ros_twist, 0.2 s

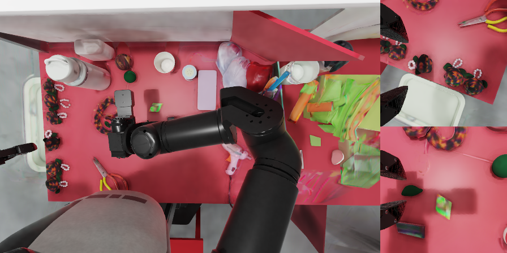R 212 -3 47, 1 0 -100, 7 -100 0, 36. L 147 376 146, -3 -5 -100, -33 94 -4, 78. Camera 296 -203 848, -10 4 -99, -1 -100 -4

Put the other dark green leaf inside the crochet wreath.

right_twist: {linear: {x: -0.002, y: -0.001, z: -0.056}, angular: {x: 0.00, y: 0.00, z: 0.00}}
right_gripper: {position: 0.036}
left_twist: {linear: {x: 0.000, y: 0.000, z: 0.000}, angular: {x: 0.00, y: 0.00, z: 0.00}}
left_gripper: {position: 0.078}
